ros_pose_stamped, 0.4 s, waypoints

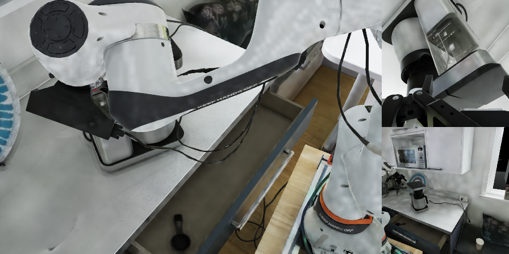R 555 189 537, 42 -43 -80, 90 30 31, 88. Camera 96 567 1057, 33 -56 -76, -86 -51 0
pose: {position: {x: 0.5548, y: 0.1895, z: 0.5368}, orientation: {x: 0.589, y: 0.745, z: -0.040, w: 0.312}}
gripper: {position: 0.0876}

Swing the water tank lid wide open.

pose: {position: {x: 0.5782, y: 0.1780, z: 0.5080}, orientation: {x: 0.587, y: 0.746, z: -0.040, w: 0.312}}
